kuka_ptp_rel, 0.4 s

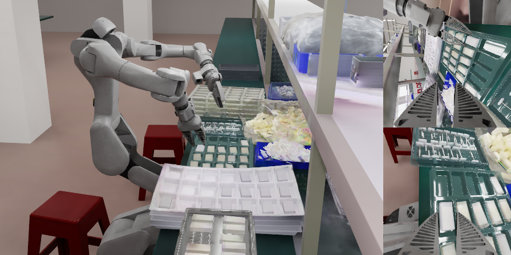R joints -4 -34 -99 -130 88 -57 -29, 370 105 48, 25 43 -87, 97 -13 22, 40. L joints 78 78 6 -77 23 -79 -18, 465 260 198, 33 -81 -49, -18 45 -87, 38. Camera 523 -1769 808, -9 93 -34, 100 10 0

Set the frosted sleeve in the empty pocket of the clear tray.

R: PTP_REL {A1 0.59, A2 -0.20, A3 0.68, A4 -0.57, A5 1.69, A6 -0.35, A7 -0.74}
R: GRIP(39.5)
L: GRIP(39.9)
